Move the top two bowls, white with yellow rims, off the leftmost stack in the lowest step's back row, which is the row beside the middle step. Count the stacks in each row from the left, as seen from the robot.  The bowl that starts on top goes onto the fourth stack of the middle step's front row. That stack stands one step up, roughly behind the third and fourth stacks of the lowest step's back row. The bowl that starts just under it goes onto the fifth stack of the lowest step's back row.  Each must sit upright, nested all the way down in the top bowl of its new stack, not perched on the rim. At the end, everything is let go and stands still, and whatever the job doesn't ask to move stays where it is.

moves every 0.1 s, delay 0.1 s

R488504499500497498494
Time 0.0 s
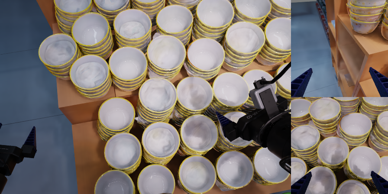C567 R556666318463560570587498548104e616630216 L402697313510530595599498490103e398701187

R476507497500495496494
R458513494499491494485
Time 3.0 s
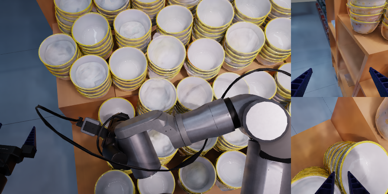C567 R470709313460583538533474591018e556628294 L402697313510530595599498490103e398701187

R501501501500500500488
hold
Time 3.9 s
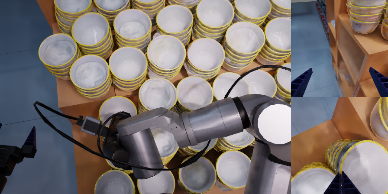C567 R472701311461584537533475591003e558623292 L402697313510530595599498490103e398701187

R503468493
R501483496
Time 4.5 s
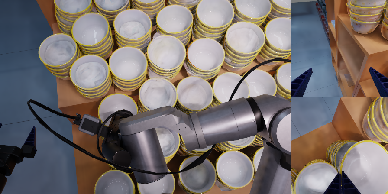C567 R473691309460584538533475591003e561617289 L402697313510530595599498490103e398701187

R499498500
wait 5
R504489500
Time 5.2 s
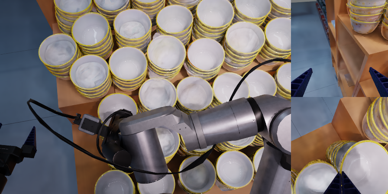C567 R473691309460584538533474591003e561617289 L402697313510530595599498490103e398701187

R508478501
R514462503
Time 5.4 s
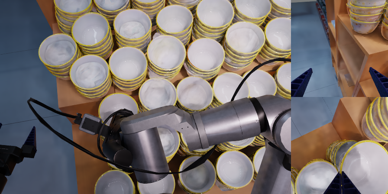C567 R474688309460584537533475591003e562616288 L402697313510530595599498490103e398701187

R519452503
R532454509500500500497e533483478
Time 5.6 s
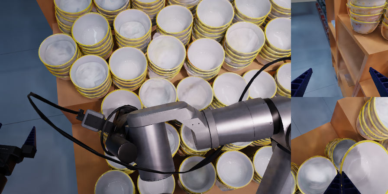C567 R478680309461584537532475591003e567614285 L402697313510530595599498490103e398701187

R544462513501500499497e540488476
R555478518502502498497
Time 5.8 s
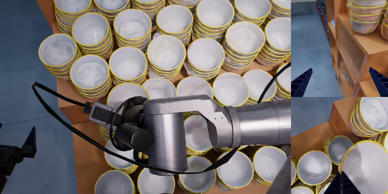C567 R485671310460584537531474591003e574611281 L402697313510530595599498490103e398701187

R558490518502501497497
R560496518502500497497
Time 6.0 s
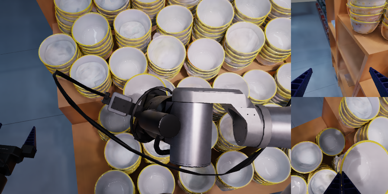C567 R497667314462584539532472591003e583611276 L402697313510530595599498490103e398701187

R560496519502501497497
R557496525502501497497
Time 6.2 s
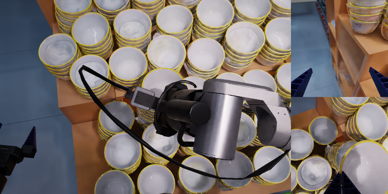C567 R509666318464584541531470590003e592614271 L402697313510530595599498490103e398701187

R553497532501501497497
R546497542501501497497
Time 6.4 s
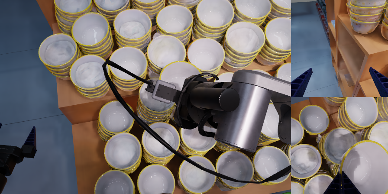C567 R521665323466584542530467590003e598617267 L402697313510530595599498490103e398701187

R539497549502501497497
R531498553502502498497
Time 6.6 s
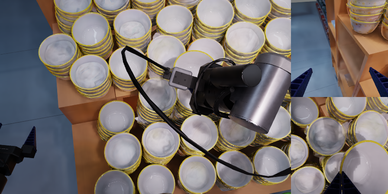C567 R530664332468584543528465589003e600618266 L402697313510530595599498490103e398701187

R526500554501502498497
R517510542
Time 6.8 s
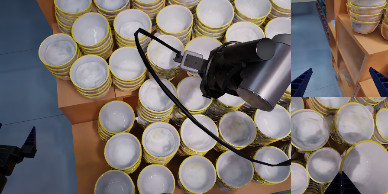C567 R536663342470584545528463588003e599619268 L402697313510530595599498490103e398701187

R512520530
R505524515
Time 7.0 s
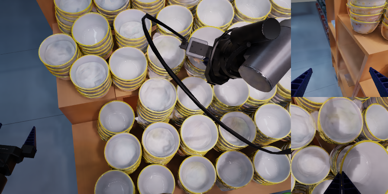C567 R539665350471584546529462588003e598620271 L402697313510530595599498490103e398701187

R502521508
R500513502
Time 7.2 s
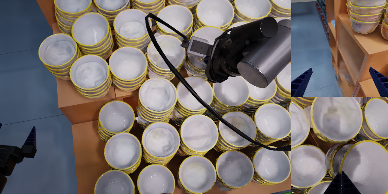C567 R541670353471584545530463588003e598621272 L402697313510530595599498490103e398701187

R500506500
hold
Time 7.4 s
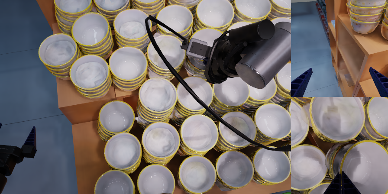C567 R541672354471584545529463588003e598622272 L402697313510530595599498490103e398701187

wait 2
R500506500
R500511500
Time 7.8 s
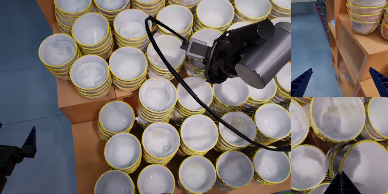C567 R541672354471584545529463588003e598622272 L402697313510530595599498490103e398701187

R501514500
R501515500
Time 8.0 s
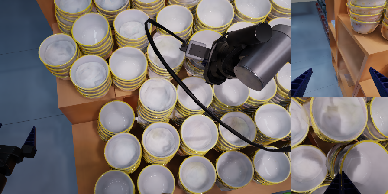C567 R540674354471584545529463588003e598623272 L402697313510530595599498490103e398701187

R501513500
R501510499
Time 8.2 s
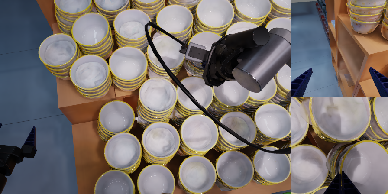C567 R541677354471584545529463588003e598623272 L402697313510530595599498490103e398701187

R501506500
R501505500
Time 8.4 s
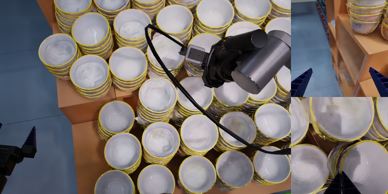C567 R541679354471584545529463588003e599624272 L402697313510530595599498490103e398701187

R500503500
hold
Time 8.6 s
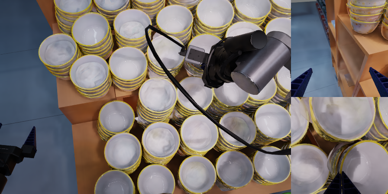C567 R541679354471584545529463588003e599624272 L402697313510530595599498490103e398701187

hold
hold
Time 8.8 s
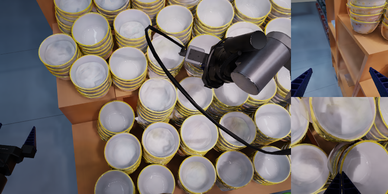C567 R541680354471584545529463588003e599624272 L402697313510530595599498490103e398701187

R500501500501500499517
R500501500501500499517
R500500499500500500513
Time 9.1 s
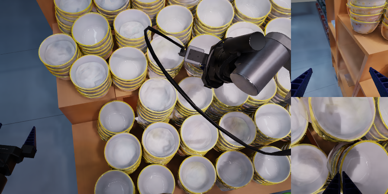C567 R541680354471584546529462588011e599624272 L402697313510530595599498490103e398701187

hold
hold
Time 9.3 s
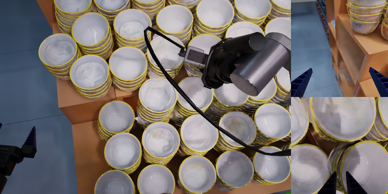C567 R541680354471584546529462588019e599624272 L402697313510530595599498490103e398701187

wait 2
R504491494
R507481489
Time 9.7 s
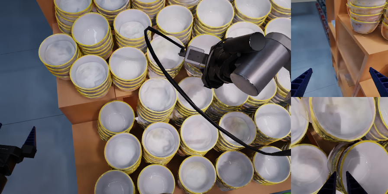C567 R541679353471584546529462588019e599624271 L402697313510530595599498490103e398701187

R493482479500500501500
R480490471499501502500
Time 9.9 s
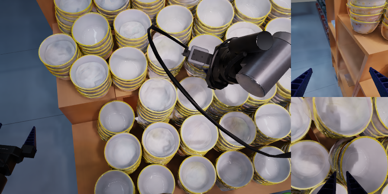C567 R542675351472584546530463588019e600623269 L402697313510530595599498490103e398701187

R464502462498501502500
R455509458498502502500
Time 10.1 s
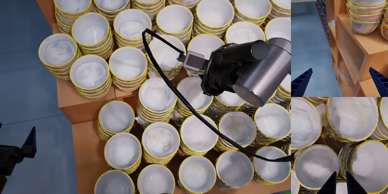C567 R537674344471584545532464588019e600622269 L402697313510530595599498490103e398701187

R448513455498500502500
R449512455498500503500
